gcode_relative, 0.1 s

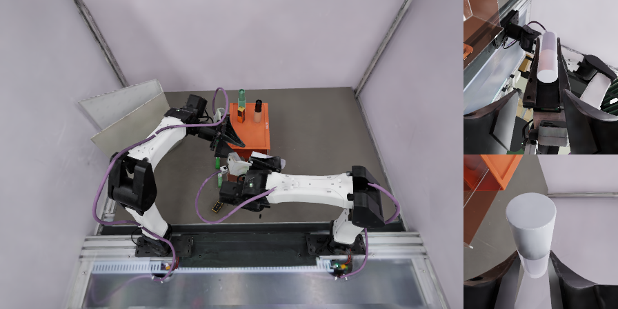R 219 -84 237, 92 -23 -32, 24 -30 92, 30. L 255 30 258, -20 -92 -33, 20 -36 91, 52. Camera -155 30 924, 51 3 -86, -1 -100 -4

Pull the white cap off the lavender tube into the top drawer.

T1 G91 G1 X0.0 Y0.3 Z0.4 A0.1 B0.1 C-0.1 S0.0
T2 G91 G1 X-2.3 Y-0.2 Z-0.3 A-0.2 B0.8 C-0.3 S51.8
